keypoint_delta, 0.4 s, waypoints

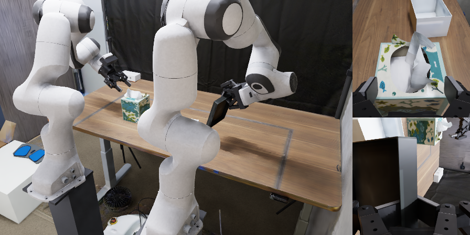R 205 513 1116, -60 46 65, -37 -89 28, 0. L -277 593 1403, 73 57 -37, -45 -1 -90, 74. Camera 764, 0 48 87, 100 0 0

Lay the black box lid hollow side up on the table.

R591540470532511516528523511 L500500500502500504498500496
